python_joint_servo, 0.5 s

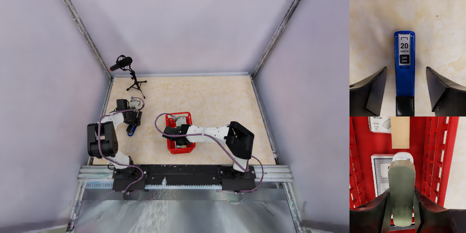R joints 69 104 72 -48 30 59, 180 -2 63, 49 -4 -87, 9 -99 10, 30. L joints 7 92 47 -18 13 22, 327 319 30, 46 -17 -87, -33 -95 1, 64. Camera -159 18 973, 49 3 -87, 0 -100 -3
right.servo_j([1.196, 1.823, 1.249, -0.831, 0.523, 1.033])
right.gripper.move(0.030)
left.servo_j([0.116, 1.598, 0.820, -0.319, 0.224, 0.382])
left.gripper.move(0.064)

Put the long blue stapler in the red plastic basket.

right.servo_j([1.184, 1.842, 1.222, -0.810, 0.505, 1.026])
right.gripper.move(0.045)
left.servo_j([0.116, 1.598, 0.820, -0.317, 0.221, 0.383])
left.gripper.move(0.000)
